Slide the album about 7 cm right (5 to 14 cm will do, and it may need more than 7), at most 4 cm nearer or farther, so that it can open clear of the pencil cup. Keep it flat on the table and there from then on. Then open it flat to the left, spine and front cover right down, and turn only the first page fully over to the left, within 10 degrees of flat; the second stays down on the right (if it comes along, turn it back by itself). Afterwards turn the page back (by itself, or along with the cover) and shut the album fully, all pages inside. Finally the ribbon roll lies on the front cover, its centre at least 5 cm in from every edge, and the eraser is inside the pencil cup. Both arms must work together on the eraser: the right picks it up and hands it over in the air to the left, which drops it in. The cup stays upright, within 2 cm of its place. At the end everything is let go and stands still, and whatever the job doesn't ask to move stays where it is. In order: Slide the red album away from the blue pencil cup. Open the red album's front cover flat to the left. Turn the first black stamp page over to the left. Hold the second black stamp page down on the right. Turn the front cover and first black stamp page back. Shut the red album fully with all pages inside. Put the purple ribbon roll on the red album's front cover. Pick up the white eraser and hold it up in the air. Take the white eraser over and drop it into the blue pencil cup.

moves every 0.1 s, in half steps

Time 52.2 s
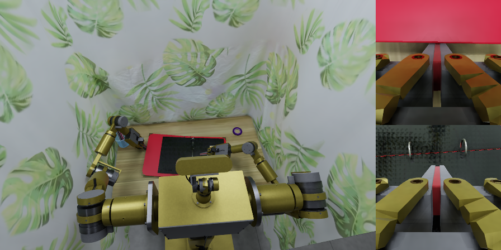C555 R514818411418556513515499599000e615778330 L417824427537593499497501400000e374747353

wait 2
L504498501
L508494500
L506484500
L504476501
L506474500
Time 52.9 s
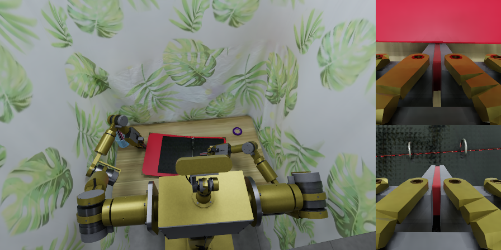C555 R514818411418556513515499599000e615778330 L417821427537593499497501400000e374746354

L508472500
L509472502
L504482501
L506482500
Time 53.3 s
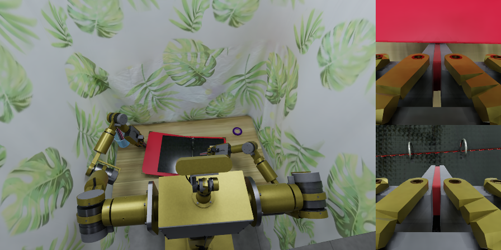C555 R514818411418556513515499599000e615778330 L418816427536593499497500400000e374745355

L511476501499502498500
L511472501
L511474501
L513474500501500496500
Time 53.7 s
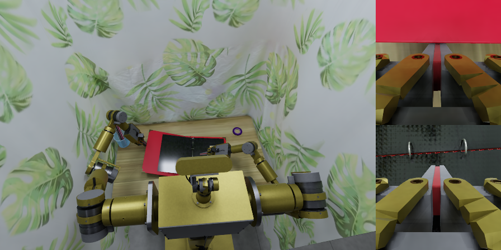C555 R514818411418556513515499599000e615778330 L420810427537593499496500400000e374743356

L513474500
L513474500
L511472501499500496500
L509482502
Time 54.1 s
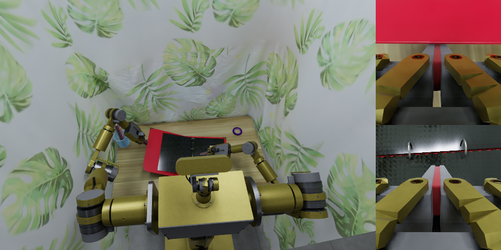C555 R514818411418556513515499599000e615778330 L423805427540592498496500400000e374742357

L509484502
L513478500501500498500
L515474502
L513476500499500496500
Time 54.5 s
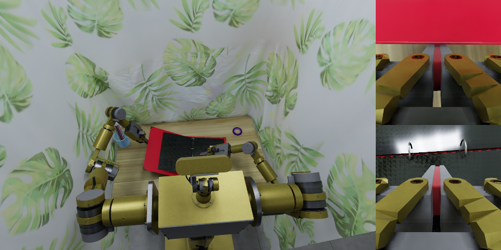C555 R514818411418556513515499599000e615778330 L425801426541591498496500400000e374741357

L511480501
L513480502
L515478502501500496500
L517478501
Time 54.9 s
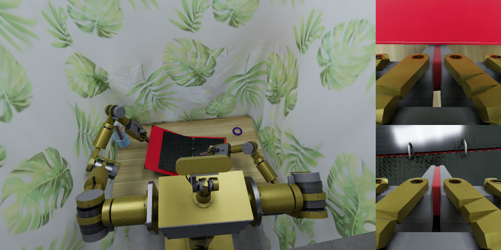C555 R514818411418556513515499599000e615778330 L428797427544590498496499400000e375740359

L516478499501500496500
L517478501
L515478502
L517478501499500496500
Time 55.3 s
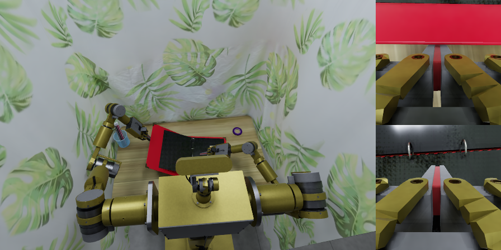C555 R514818411418555513515499599000e615778330 L431793427545589498496500400000e376739359

L517476501
L517476501501500496500
L517480501
R506464500 L531470499500500494500
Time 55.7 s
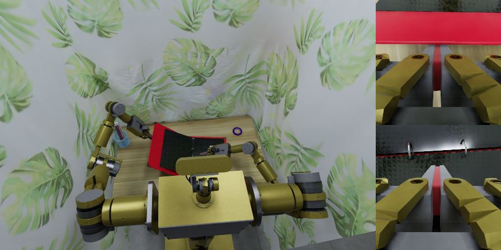C555 R514817410418556512515500599000e615778331 L436787427549587498496500400000e377738361

R512426498 L548456500500500492500
R508440500 L538468501
R507466502 L523482501501500496500
R504472501499498498500 L518488499
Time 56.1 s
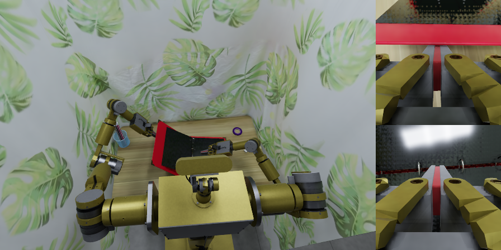C555 R515806410418556512514500599000e616778332 L443781427552585498496500400000e380737363

R502472501 L518486499
R502472499501498498500e491498511 L517486501499500498500
R504474499 L517486501501500496500
R502480501 L513490500
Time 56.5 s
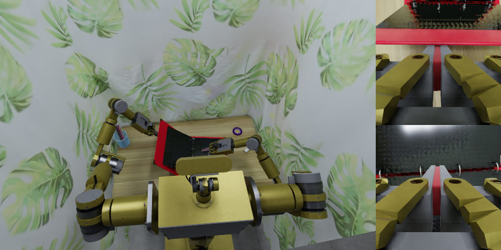C555 R516801410419558511513500599000e616777335 L446778427554584498496500400000e382737363

R502482499499498496500 L515492500
R501476498500498494500 L519490501499500498500
R500470500501498496500 L521490500499502496500
R500472500499496496500 L521488500
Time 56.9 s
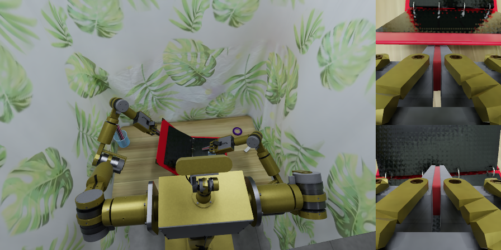C555 R517796409421561509512500599000e615775340 L450776427555583497496500400000e383737364

R502472499501496496500 L519488501501500496500
R502472499501496496500 L519488501e515506502
R500482500 L515492500
R500480500501498496500 L516492499499500498500
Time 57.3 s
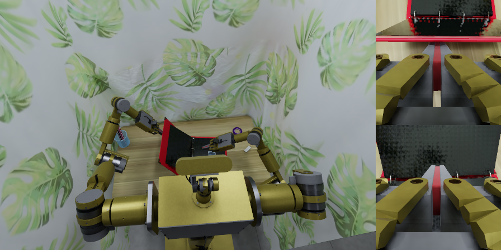C555 R517791409423563507509500600000e615773345 L454774427557582498496500400000e386737365

R501474498500496494500 L519492501499500496500
R502472499501496496500 L521492500
R502472499501498496500e480490523 L521492500501500498500
R500472500500498494500e476488524 L521492500
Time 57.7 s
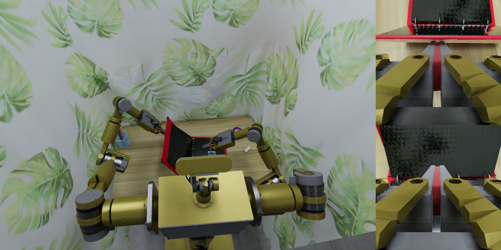C555 R517785408425566505506500600000e613771350 L458773427559581498496500400000e388737365

R498470501499496496500 L520492498499500496500
R500480500 L515494500
R500480500501498498500 L515494500
R501476498500496494500 L521494500501500498500
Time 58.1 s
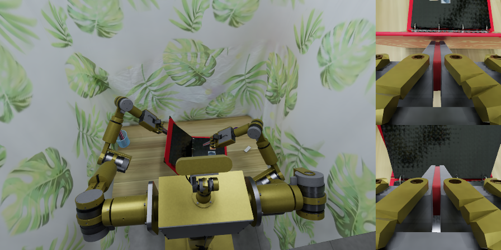C555 R518780408427569503504500600000e610768355 L462771427560580497496500400000e389737366

R502472499500496494500 L523494501501500496500
R502472499e477484522 L523494499
R499470498501498496500e475486520 L520494498499500496500
R498470499498496494500 L521492500
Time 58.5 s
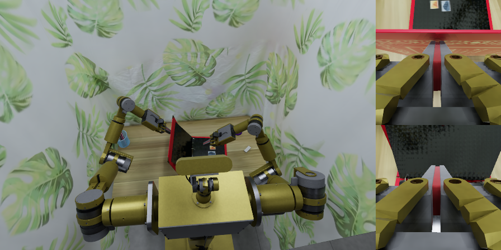C555 R518775407430571502502500600000e607764359 L466770427562578498496500400000e391737366

R500480500 L515494500
R500492500 L518496499501500498500
L525496499501500496500
L527496498499500496500
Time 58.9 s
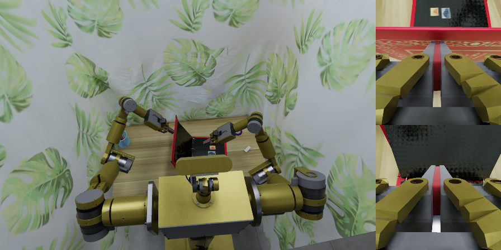C555 R518773408431572501501500600000e606762362 L471769426564577498496500400000e393738366

L527496500499500496500
L523496499
L522494497501500496500
L527494498
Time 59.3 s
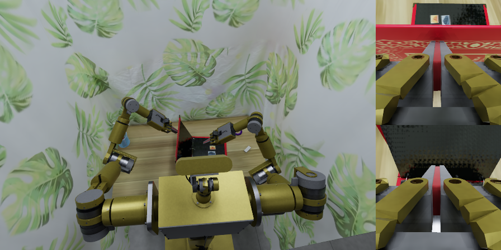C555 R518773408431572501501500600000e606762362 L476768426566575498496500400000e396738366

L527496500499500496500
Re489502497 L529496500
Re489502497 L522496497501500498500
L522496497501500496500
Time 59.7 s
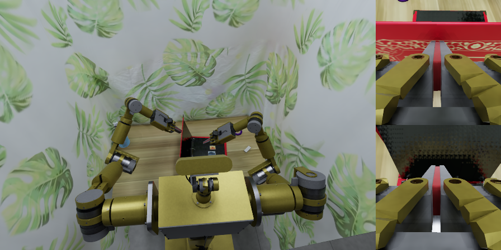C555 R518772407431572500501500600000e605762362 L481767426568573498496500400000e398739367

L527498498
L529498498499500496500
L527496498
L521498500501500498500
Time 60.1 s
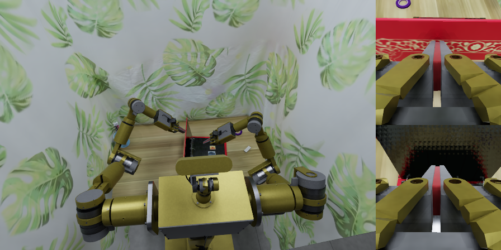C555 R518772407431572501501500600000e605762362 L487766426570571497496500400000e401740367

L523498499501500496500
L527500498e499496502
L529498498499502496500e499494504
L525502499
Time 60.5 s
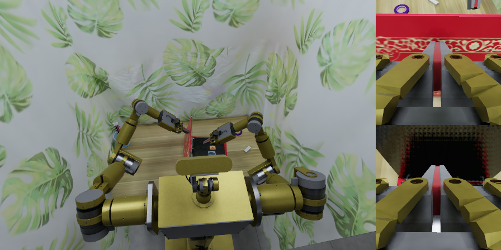C555 R518772407431572501501500600000e605762362 L493767425572569496495500400000e403740367

L521500500
L520498498501500498500
L523500499
L522502497499500498500e494496502
